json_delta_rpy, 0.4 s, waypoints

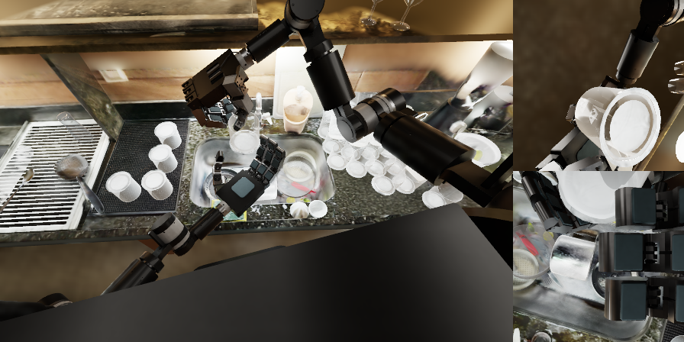R 474 -60 308, -13 -43 -89, -52 -74 43, 0, tips -114 -75 122, -84 -79 106, -54 -87 105, -34 -107 98. L 431 -60 244, 10 6 99, -10 -99 7, 114, tips -110 44 143, -161 174 129, -135 196 128, -107 213 121. Base. Head -14 57. Camera 40 -17 757, 53 -13 -84, -24 -97 0

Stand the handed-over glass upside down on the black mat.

{"right": {"position": {"x": 0.2, "y": -0.1, "z": 0.0}, "rotation": {"roll": 0.0, "pitch": 0.0, "yaw": -0.1}, "thumb": {"thumb_x": 0.7, "thumb_y": -0.1, "thumb_z": 0.0}, "index": {"index_x": -0.5, "index_y": -0.7, "index_z": 0.6}, "ring": {"ring_x": 0.3, "ring_y": 0.4, "ring_z": -0.3}}, "left": {"position": {"x": 2.2, "y": -7.1, "z": 47.2}, "rotation": {"roll": 0.5, "pitch": -3.7, "yaw": -0.5}, "thumb": {"thumb_x": 0.5, "thumb_y": 0.3, "thumb_z": -0.1}, "index": {"index_x": 0.3, "index_y": -0.3, "index_z": 0.2}, "middle": {"middle_x": 0.3, "middle_y": -0.3, "middle_z": 0.2}, "ring": {"ring_x": 0.2, "ring_y": -0.3, "ring_z": 0.1}}, "head": {"pan": 0.1, "tilt": -0.1}}
